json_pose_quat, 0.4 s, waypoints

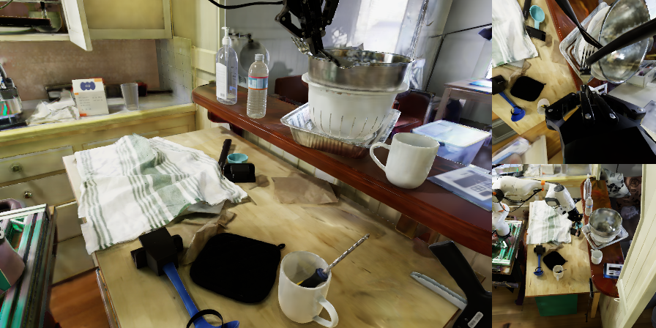R 677 -94 417, 41 -1 -91, 90 -15 41, 8. Camera 285 -588 467, 40 79 -46, 90 -43 4
{"arm": {"position": [0.677, -0.094, 0.417], "rotation": [0.142, 0.741, 0.638, 0.155], "gripper": 0.008}}

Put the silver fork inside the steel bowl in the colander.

{"arm": {"position": [0.828, -0.013, 0.429], "rotation": [0.194, 0.711, 0.642, 0.211], "gripper": 0.000}}
